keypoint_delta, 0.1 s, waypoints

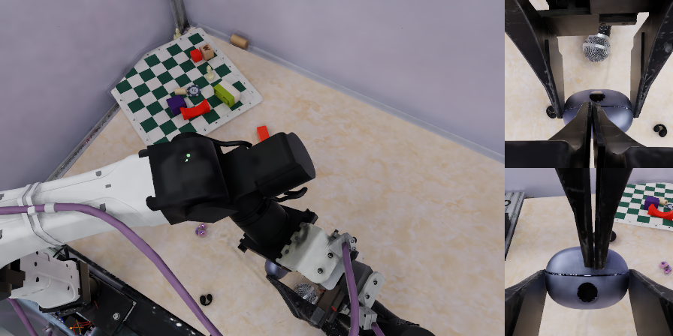R 59 545 69, -81 -11 58, 58 2 81, 65. L 60 513 75, 58 70 -41, -59 2 -80, 0. Camera 753, 1 92 40, 100 -1 0

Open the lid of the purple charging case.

R501499499524501537477501469 L498509499498500496498501496
